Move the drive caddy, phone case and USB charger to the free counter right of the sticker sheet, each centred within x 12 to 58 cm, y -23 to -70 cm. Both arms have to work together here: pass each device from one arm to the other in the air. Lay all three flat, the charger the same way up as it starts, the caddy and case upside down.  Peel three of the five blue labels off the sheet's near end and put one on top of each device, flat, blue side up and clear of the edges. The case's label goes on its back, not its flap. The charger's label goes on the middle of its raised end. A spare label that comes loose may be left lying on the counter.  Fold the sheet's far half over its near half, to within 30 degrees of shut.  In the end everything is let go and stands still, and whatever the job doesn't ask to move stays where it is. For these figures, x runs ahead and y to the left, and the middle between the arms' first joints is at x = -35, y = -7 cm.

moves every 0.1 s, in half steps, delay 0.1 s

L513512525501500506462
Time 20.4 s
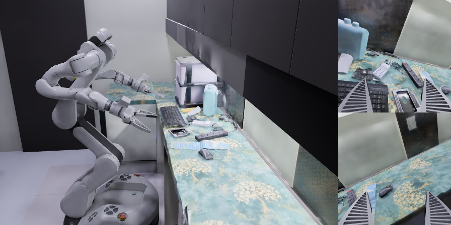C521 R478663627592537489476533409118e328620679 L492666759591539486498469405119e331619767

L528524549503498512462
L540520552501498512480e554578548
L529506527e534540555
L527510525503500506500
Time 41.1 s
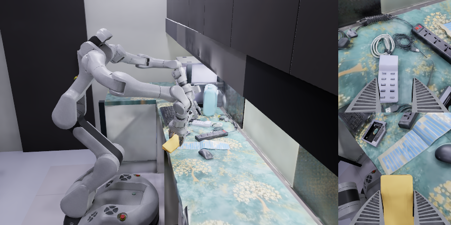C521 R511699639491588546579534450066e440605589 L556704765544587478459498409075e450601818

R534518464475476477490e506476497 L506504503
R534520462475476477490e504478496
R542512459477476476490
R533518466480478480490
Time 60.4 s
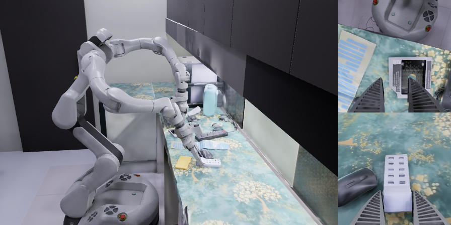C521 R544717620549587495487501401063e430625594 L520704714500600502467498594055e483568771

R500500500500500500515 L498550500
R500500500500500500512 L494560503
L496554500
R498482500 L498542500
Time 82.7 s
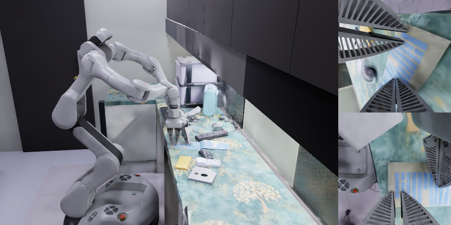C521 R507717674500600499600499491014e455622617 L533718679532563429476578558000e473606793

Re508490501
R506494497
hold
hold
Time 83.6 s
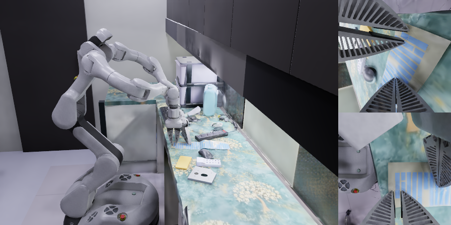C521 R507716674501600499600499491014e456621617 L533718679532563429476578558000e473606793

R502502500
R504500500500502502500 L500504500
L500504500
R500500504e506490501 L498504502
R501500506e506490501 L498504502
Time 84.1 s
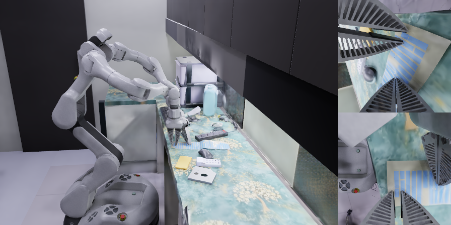C521 R507717674499600499599501489014e456620618 L534719679533563429477578558000e473606793

R506496503 L498504502
L498504502
hold
hold
hold
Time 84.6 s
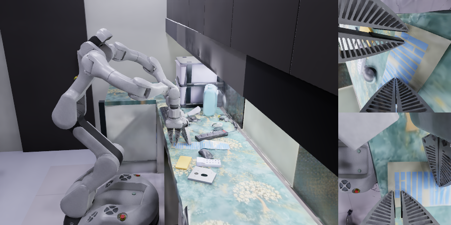C521 R508716674500600499599500490014e457619618 L534719679533563429477578558000e473606793

hold
hold
hold
hold
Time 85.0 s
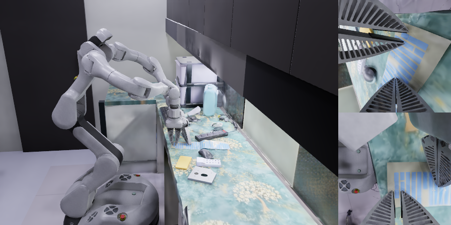C521 R508716674500600499599500490014e457619618 L534719679533563429477578558000e473606793

R500504500
R498504500 L498504502
R496506500 L498504502
R496508500
R494508501e506490499 L498504502
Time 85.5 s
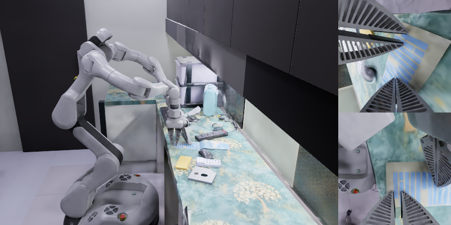C521 R508717674500600499599500490014e457619618 L534718679533563429477578558000e473606793

R492510501e506488499 L498504502
L498504502
L498504502
L498504502
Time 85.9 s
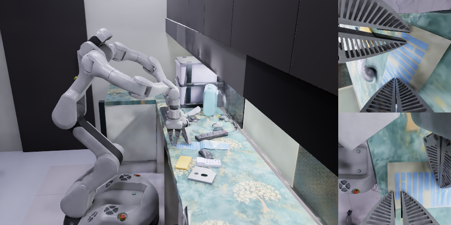C521 R508718674500600499599500489014e457618618 L534718679533563429477578558000e473606793

L498504502
L498504502
L498504502
L498504502
L498504502
L498504502
R500504500 L498504502
L498504502
L498504502
R498504500500498500492 L498504502
R498504500500498500492 L498504502
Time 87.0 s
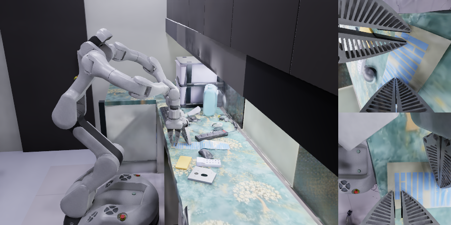C521 R507718674499600499599501490011e457618618 L534718679533563429477578558000e473606793

L498504502
R500500498 L498504502
L498504502
L498504502
L498504502
L498504502
L498504502
L498504502
L498504502
L498504502
L498504502
L498504502
R500490498 L498504502
R500478498 L498504502
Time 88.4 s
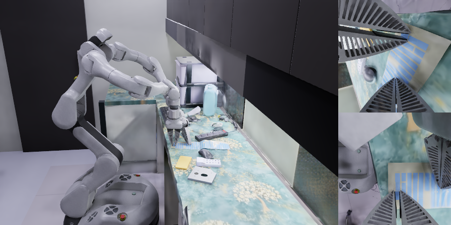C521 R507717674499600500600501491008e457617616 L534718679533563429477578558000e473606793

R509476475 L498504502
R517480452 L498504502
R522482439 L498504502
R523484435 L498504502
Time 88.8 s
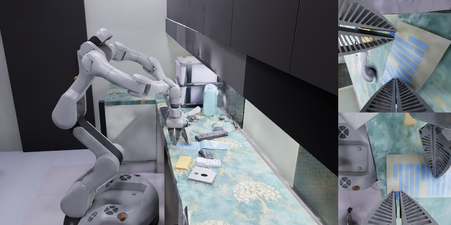C521 R509713665499600499600501490008e456612611 L534718679533563429477578558000e473606793

R525488431e489464459 L498504502
R526492429e488466461 L498504502
R530488440 L498504502
R526494439 L498504502
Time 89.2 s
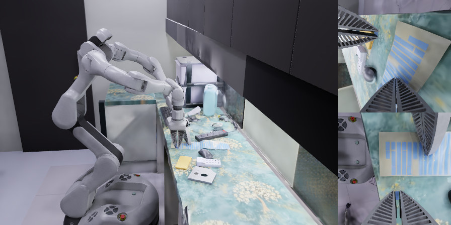C521 R513712654499600499600501491008e454608604 L534718679533563429477578558000e473606793

R525498433 L498504502
R527496431 L498504502
R527498431 L498504502
R527502433 L498504502
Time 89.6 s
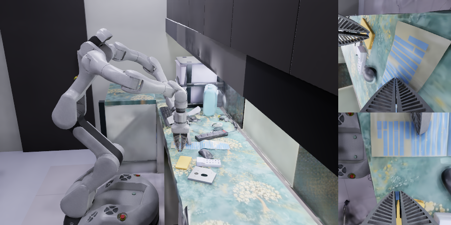C521 R517711641499600500600501491008e451606599 L534718679533563429477578558000e473606793

R520502445 L498504502
R517502454e495484489 L498504502
R516502460e499482492 L498504502
R521496470 L498504502
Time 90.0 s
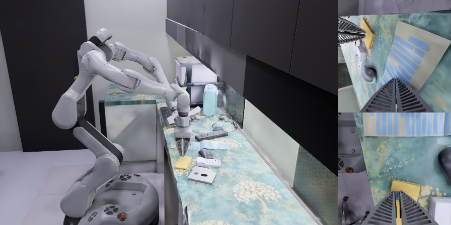C521 R520713630499600499600501491008e449604597 L534718679533563429477578558000e473606793

R516498476 L498504502
R510500479 L498504502
R506500483 L498504502
R507504487 L498504502
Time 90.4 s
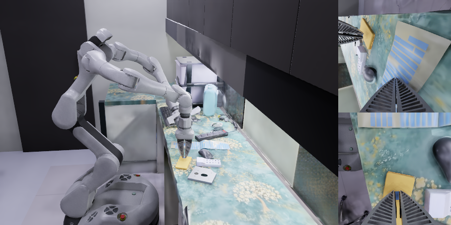C521 R522713626499600499600501490008e448603596 L534718679533563429477578558000e473606793

R505506489 L498504502
R503510492 L498504502
R503512492e504492502 L498504502
R503514492e504492502 L498504502
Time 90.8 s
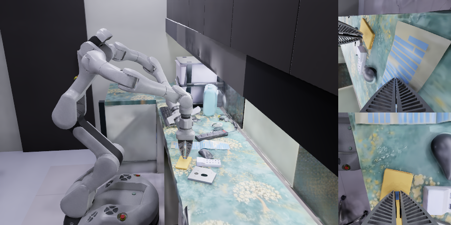C521 R521715624499600499600501490008e448603596 L534718679533563429477578558000e473606793

R512500499 L498504502
R506500501 L498504502
R502502504 L498504502
R502500504 L498504502
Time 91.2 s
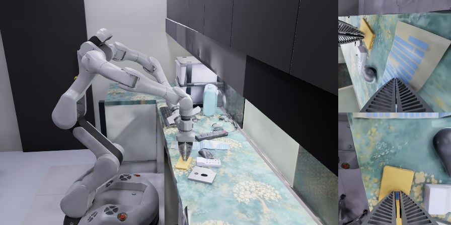C521 R522715623500600499600500490008e449602596 L534718679533563429477578558000e473606793

R502500504 L498504502
R500500504 L498504502
R500500504 L498504502
R502500504 L498504502
L498504502
L498504502
L498504502
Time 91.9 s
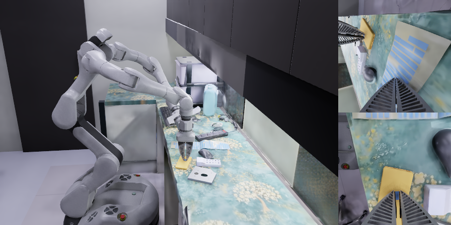C521 R523715623500600499600500490008e449602596 L534718679533563429477578558000e473606793

L498504502
R500500500500500500513 L498504502
R500500500500500500513 L498504502
R500500500500500500509 L498504502
L498504502
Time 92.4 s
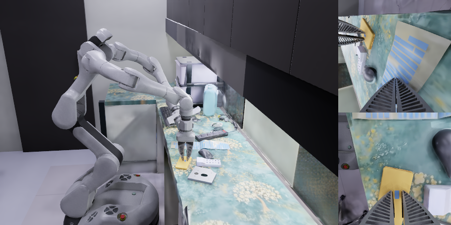C521 R523715623500600499600500490018e449602596 L534718679533563429477578558000e473606793

L498504502
L498504502
L498504502
L498504502
R496486519 L498504502
R492472535 L498504502
R488474554500500500496 L498504502
R485484566502500502500 L498504502
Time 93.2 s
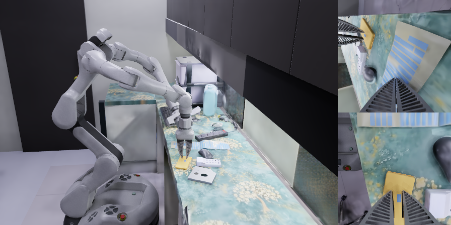C521 R520712631499600500600501490016e450601597 L534718679533563429477578558000e473606793

R485492562 L498504502
R485496562 L498504502
R481498568500502502500 L498504502
R478502573 L498504502
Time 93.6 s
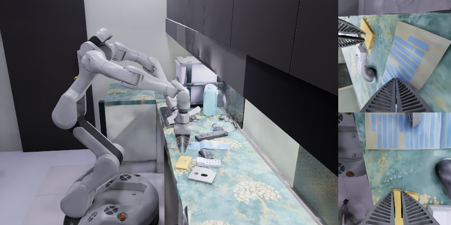C521 R518710643499600501599502490015e453601600 L534718679533563429477578558000e473606793

R476506573502500502500 L498504502
R474510575 L498504502
R477512565500500504500 L498504502
R478512557 L498504502
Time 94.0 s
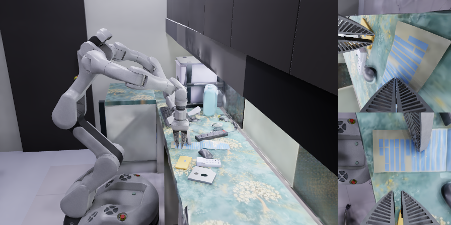C521 R515711657498600502599503490015e457604606 L534718679533563429477578558000e473606793

R483510548502500502500 L498504502
R484510540 L498504502
R485510532 L498504502
R487508526 L498504502
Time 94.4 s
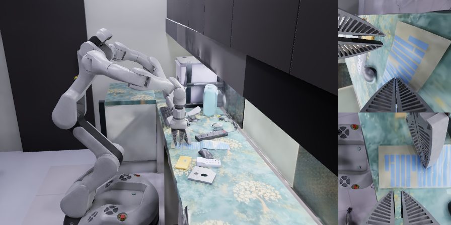C521 R513713665497600503599503490015e459606610 L534718679533563429477578558000e473606793

R490504515 L498504502
R493508509 L498504502
R493512509 L498504502
R495514507 L498504502
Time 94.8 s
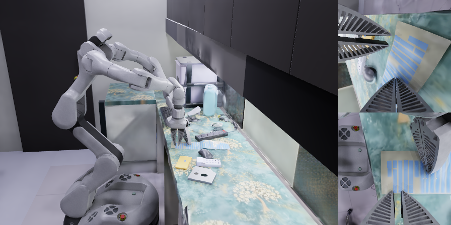C521 R512714667497600503600503491015e459607612 L534718679533563429477578558000e473606793

R495512507500502502500 L498504502
R495512507 L498504502
R495512507 L498504502
R494510505 L498504502
